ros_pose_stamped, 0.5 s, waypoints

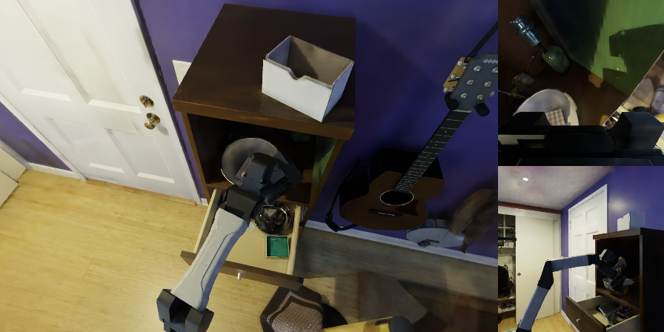R 517 -141 273, 73 -34 -60, -61 -72 -33, 46. Camera 106 -167 981, 54 12 -83, 22 -98 0
pose: {position: {x: 0.5172, y: -0.1410, z: 0.2731}, orientation: {x: 0.811, y: -0.376, z: 0.448, w: 0.001}}
gripper: {position: 0.0459}

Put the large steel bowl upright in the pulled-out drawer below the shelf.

pose: {position: {x: 0.5175, y: -0.1411, z: 0.2715}, orientation: {x: 0.812, y: -0.376, z: 0.447, w: 0.002}}
gripper: {position: 0.0439}
